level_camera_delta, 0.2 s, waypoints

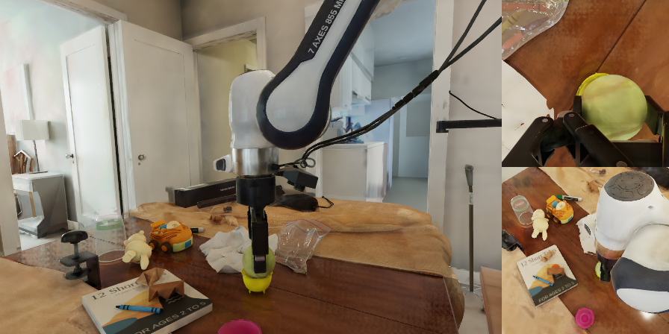R 8 237 497, 1 100 0, 5 0 -100, 63. Camera 297, 0 11 99, 100 3 0

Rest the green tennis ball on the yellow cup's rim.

R496506507500498501459
